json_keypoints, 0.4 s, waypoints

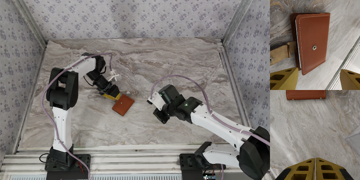R 206 -104 113, 30 41 -86, 80 -60 -1, 0. L 307 102 66, -42 -57 -71, -40 -59 71, 50. Camera -166 -7 970, 50 0 -87, 0 -100 -1
{"right": {"points": [169.6, -152.7, 216.3, 197.6, -97.9, 112.8, 213.5, -109.9, 112.7]}, "left": {"points": [357.1, 170.8, 151.4, 293.2, 82.0, 91.0, 320.9, 123.0, 41.8]}}

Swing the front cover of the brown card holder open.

{"right": {"points": [173.3, -151.9, 228.2, 205.3, -91.2, 129.3, 221.4, -103.1, 129.2]}, "left": {"points": [358.8, 171.9, 148.8, 294.4, 82.6, 89.6, 322.7, 123.0, 39.5]}}
